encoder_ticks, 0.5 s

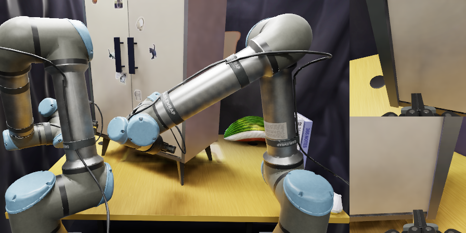R joints -2 -102 -109 -101 45 143, 333 -2 183, 69 -52 -50, -60 -80 0, 0. L joints -57 -105 -133 11 46 37, 611 378 187, 80 -33 -50, -38 -92 0, 0. Camera -558 -3 582, 96 -1 -28, -1 -100 1
2028,889,803,899,2561,3670,0,1404,858,532,2172,2570,2469,0

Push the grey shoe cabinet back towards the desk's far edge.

2028,889,803,899,2561,3670,0,1391,837,557,2167,2567,2474,0
